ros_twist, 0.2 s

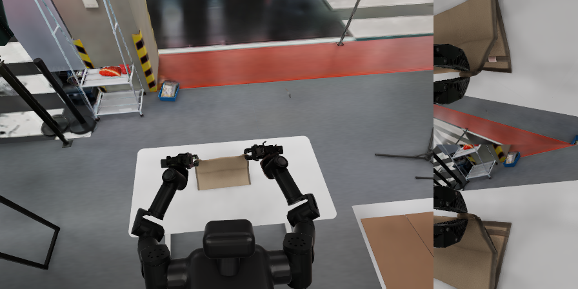R 661 -179 150, 44 37 -82, -87 -5 -49, 9. L 645 109 151, 47 -38 -79, 87 4 50, 9. Camera -103 33 1392, 57 -3 -82, -8 -100 -1

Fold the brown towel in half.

right_twist: {linear: {x: 0.061, y: 0.004, z: -0.075}, angular: {x: 0.00, y: 0.03, z: 0.01}}
right_gripper: {position: 0.000}
left_twist: {linear: {x: 0.063, y: 0.004, z: -0.077}, angular: {x: 0.02, y: 0.07, z: -0.02}}
left_gripper: {position: 0.000}
